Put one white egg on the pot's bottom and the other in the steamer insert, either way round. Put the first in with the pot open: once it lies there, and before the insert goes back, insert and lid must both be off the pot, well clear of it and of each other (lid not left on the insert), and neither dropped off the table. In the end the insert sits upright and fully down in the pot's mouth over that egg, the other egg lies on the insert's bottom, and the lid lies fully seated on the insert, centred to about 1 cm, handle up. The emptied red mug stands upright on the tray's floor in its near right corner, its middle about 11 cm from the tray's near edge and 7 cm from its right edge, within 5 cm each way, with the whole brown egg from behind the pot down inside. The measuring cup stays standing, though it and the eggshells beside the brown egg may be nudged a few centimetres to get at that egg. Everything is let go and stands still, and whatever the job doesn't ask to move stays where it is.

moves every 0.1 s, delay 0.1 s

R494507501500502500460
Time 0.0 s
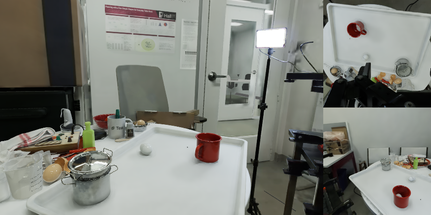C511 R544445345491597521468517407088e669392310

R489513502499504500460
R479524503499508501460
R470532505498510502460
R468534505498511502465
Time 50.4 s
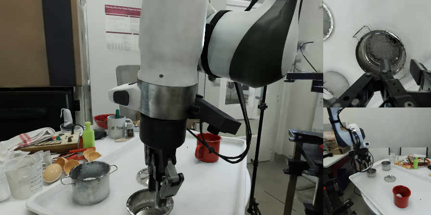C511 R500561330494598517535518408036e568405340

R498500496502497501500
R496500497502497501500
R495501497502497502500
R495503497502497502500
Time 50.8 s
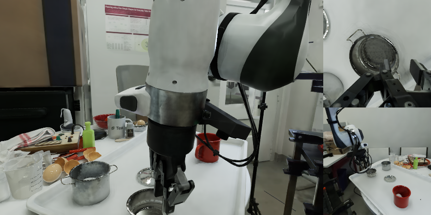C511 R502562329493598518538519409036e568405338

R495504497502497502500
R493503497502498501500
R491502499
R490501499
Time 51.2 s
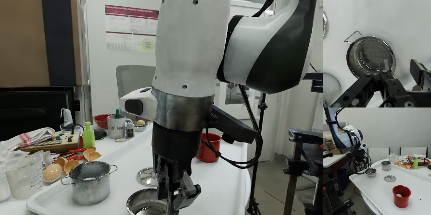C511 R504563328492598519539520410036e568405336

R489501500
R489501501
R489501501
R489501500
R491501500
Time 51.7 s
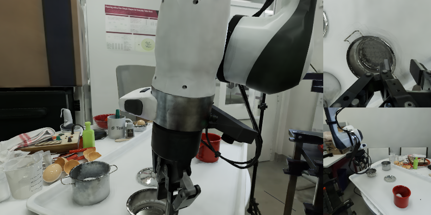C511 R503563328492598519540521411036e568405336

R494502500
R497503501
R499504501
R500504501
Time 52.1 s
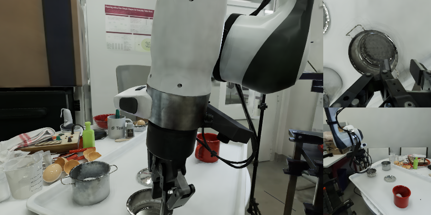C511 R501562328491598519540521411036e567405335

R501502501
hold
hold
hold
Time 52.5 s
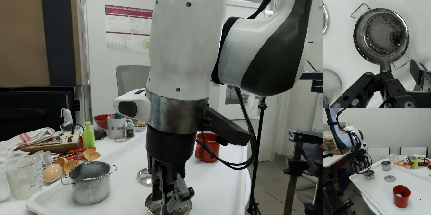C511 R501564328491598520540521411036e567406335

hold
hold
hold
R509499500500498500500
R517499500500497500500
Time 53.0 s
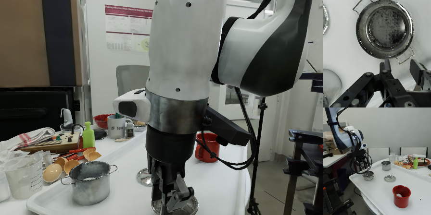C511 R501564328491598520540522411036e567406335

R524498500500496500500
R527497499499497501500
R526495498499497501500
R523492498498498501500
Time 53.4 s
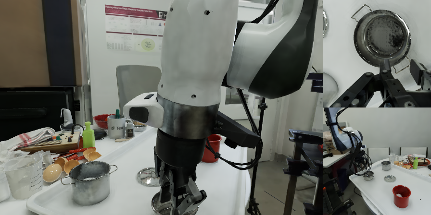C511 R506565329492597521544522413036e567406335

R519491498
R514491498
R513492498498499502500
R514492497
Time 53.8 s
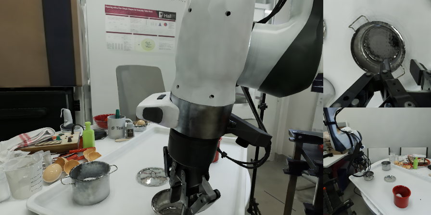C511 R510565329491597521546522414036e568405335

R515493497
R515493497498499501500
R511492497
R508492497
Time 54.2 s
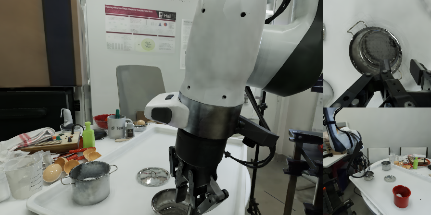C511 R513565329491597521547522415036e569404334

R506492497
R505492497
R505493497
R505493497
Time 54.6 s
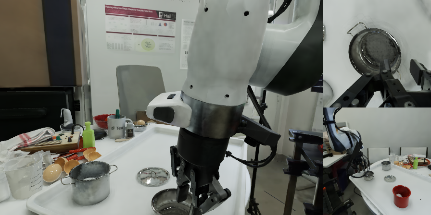C511 R514565329491597520547522415036e569403334

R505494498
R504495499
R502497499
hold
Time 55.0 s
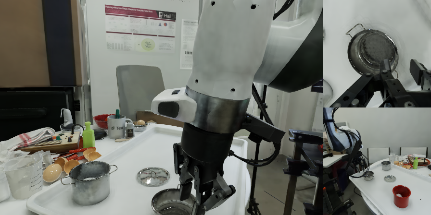C511 R515563328490598519547521414036e570402334

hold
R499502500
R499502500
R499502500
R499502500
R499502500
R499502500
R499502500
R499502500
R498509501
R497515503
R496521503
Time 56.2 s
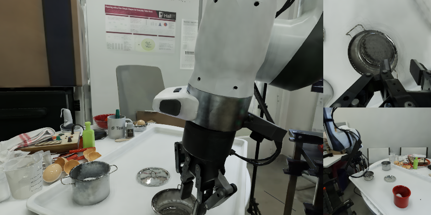C511 R515563328490598519547522414036e570402334

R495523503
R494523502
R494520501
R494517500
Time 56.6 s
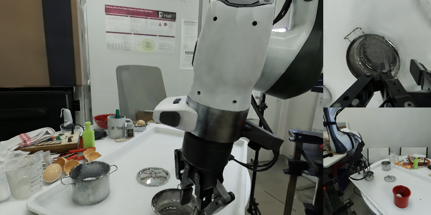C511 R515568330490598519547522414036e567405333

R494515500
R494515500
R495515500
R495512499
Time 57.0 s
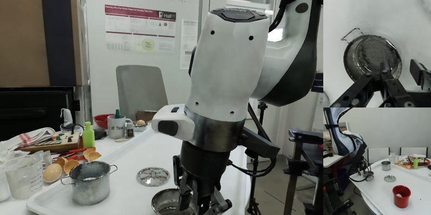C511 R515571330490598519547522414036e565408333

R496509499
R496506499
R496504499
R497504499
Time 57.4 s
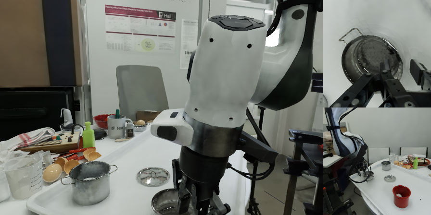C511 R514573331490598519547522414036e564410333

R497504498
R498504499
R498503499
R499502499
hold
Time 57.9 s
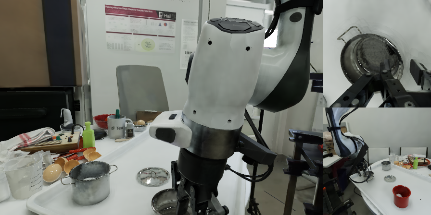C511 R514573330490598519547521414036e563410333

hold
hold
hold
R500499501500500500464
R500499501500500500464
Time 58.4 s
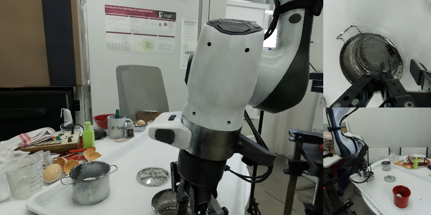C511 R514574330490598519547521414035e563411333

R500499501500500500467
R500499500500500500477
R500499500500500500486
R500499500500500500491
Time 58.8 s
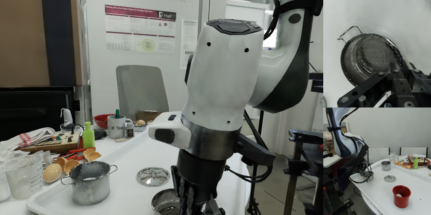C511 R513574330490598519547521414010e563411333

R500499500500500500491
R500499500500500500491
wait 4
R500491500
R500483500
R498469501
R498456502
R489451509
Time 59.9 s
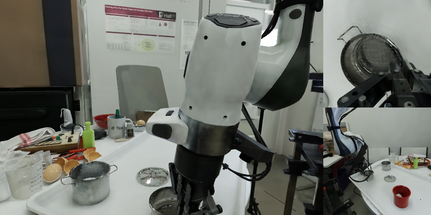C511 R511571329489598518546521414010e564409333

R481451516502500499491
R468452523502501498491
R460454526502501498491
R457462524
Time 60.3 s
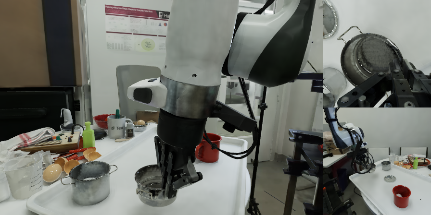C511 R503558333488598518544522413010e571402337

R458470522501500498491
R460477519500500497491
R474487512500500497491
R472493511500500497491
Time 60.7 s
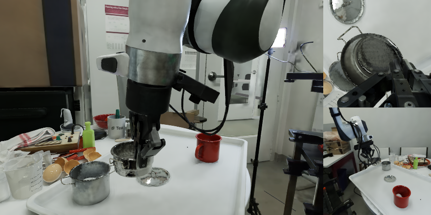C511 R489548340488597520542523412010e573400341

R468499512499500496491
R461502514499500496491
R468504511499500496491
R465509511499500497491
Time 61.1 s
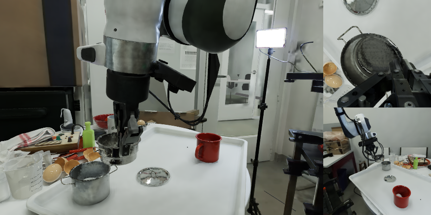C511 R480544344488597521541524412010e572402342

R466512510498500497491
R466512510498500497491
R473511507498500496491
R477514506498500496491
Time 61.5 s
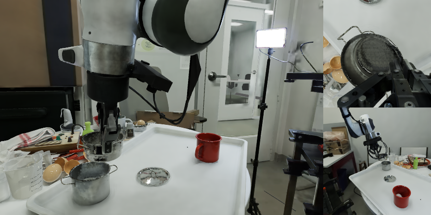C511 R471545348488597521540524412010e567407344

R481515503498499497491
R483515502498499497491
R486515502498499497491
R489513502498500497491
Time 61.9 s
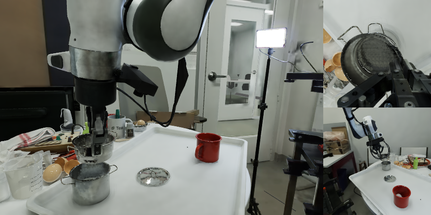C511 R465548350488597521540524411009e564412345

R492511501498500497491
R494511500498499496491
R495511500498499496491
R495512500498499496491
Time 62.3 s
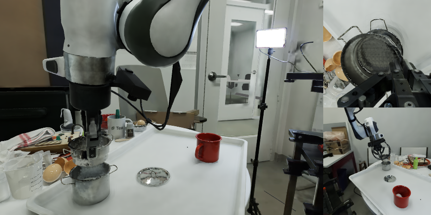C511 R462550351489597521539524411009e562415346

R496512499498499497491
R498511498498499497491
R499509498498499497491
R500506498498499497491
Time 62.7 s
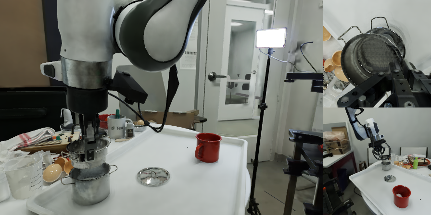C511 R461551351489597521539524411009e561417346

R500505498499499497491
R501504497499499497491
R502505497499499497491
R501504497499499497491
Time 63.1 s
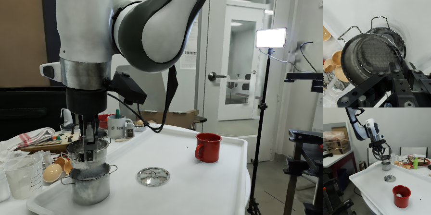C511 R461552351490597521539523411009e560418346

R501503497
R500502498
hold
hold
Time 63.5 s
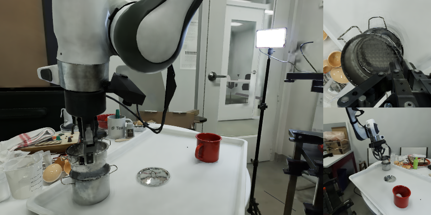C511 R461553351492598520541522411009e560418346

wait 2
R500504501501501500491
R500508502502501500491
R500513502504501501491
R499516501505501502491
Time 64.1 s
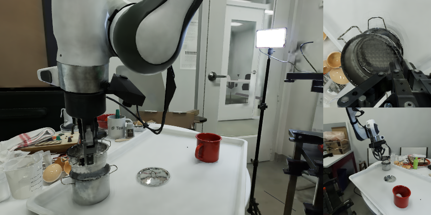C511 R461554350492598520541521411009e559419346

R498513502505501503491
R496512501506501504491
R495510501506501505491
R495509502506502505491
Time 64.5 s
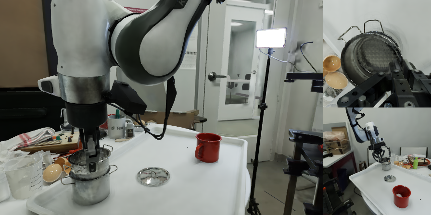C511 R462558350493597522541523412009e558421345

R495507502505502505491
R496507501504501505491
R498507501505501505491
R499508501505501505491
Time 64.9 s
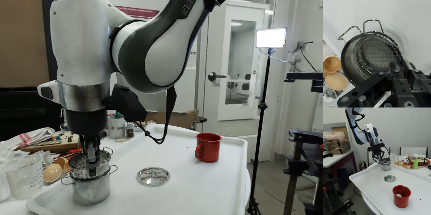C511 R462560350492596525540527412009e557422343

R499506501504501505491
R499504500503501505491
R499502500502501504491
R500501500502501504491
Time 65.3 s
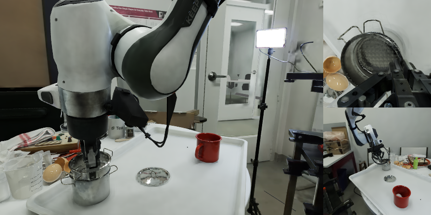C511 R462562350490596528540529413009e556423342

R500501500502501503491
R500501500502501503491
R501501500501501503491
hold
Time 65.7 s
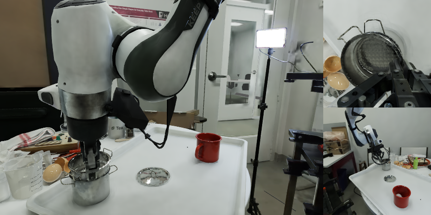C511 R462562350489595529539531413009e556423341

hold
R502499500
R503499500
R503499500
